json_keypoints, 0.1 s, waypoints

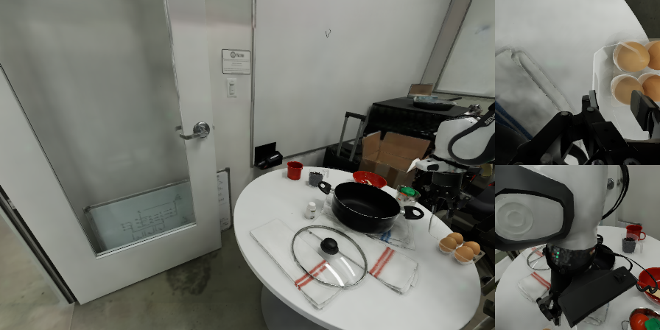R 384 -222 115, -25 6 -96, -95 15 26, 35. Camera 346 692 602, 71 -52 -47, -58 -81 2
{"arm": {"points": [414.8, -230.1, 231.0, 410.5, -226.5, 108.1, 358.1, -218.4, 122.4]}}

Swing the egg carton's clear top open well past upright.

{"arm": {"points": [428.9, -230.2, 226.5, 424.6, -229.0, 101.8, 360.5, -217.6, 122.9]}}
